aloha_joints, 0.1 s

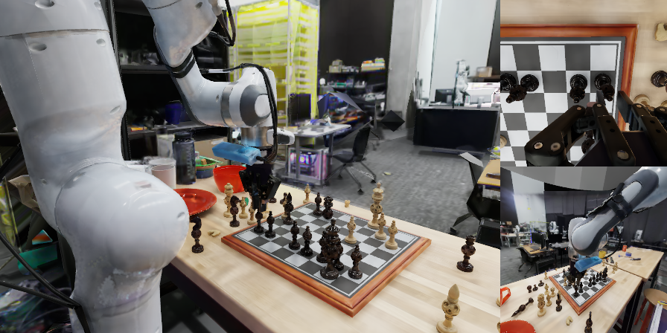R joints 6 -10 15 -145 4 136 19, 416 164 90, 0 0 -100, 1 100 0, 20. Camera -104 -389 395, 64 72 -25, 75 -67 -1
[0.108, -0.171, 0.269, -2.528, 0.072, 2.381, 0.333, 0.23]

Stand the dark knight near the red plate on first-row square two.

[0.109, -0.189, 0.267, -2.525, 0.077, 2.360, 0.328, 0.23]
